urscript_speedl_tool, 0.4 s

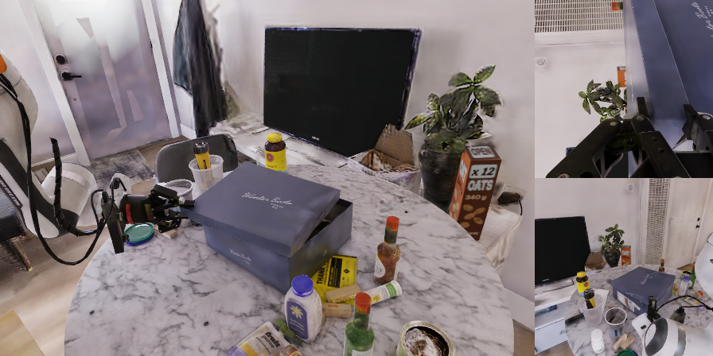R -222 439 668, 100 7 -1, -7 100 3, 33. Camera 588, -3 48 88, 100 7 0

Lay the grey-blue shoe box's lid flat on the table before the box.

speedl(in_tool([0.019, -0.037, -0.018, 0.03, -0.01, -0.01]), a=5)
rq_move(255)
